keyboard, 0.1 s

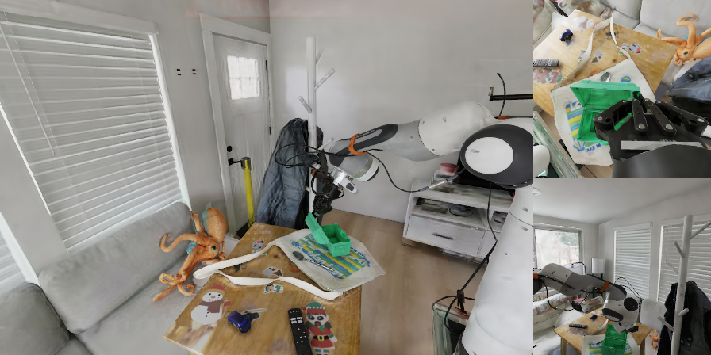R 162 507 824, -59 80 -15, -14 8 99, 6. Camera 619, -2 36 93, 100 6 0

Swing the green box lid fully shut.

> d4 r1 w1 j4 x6
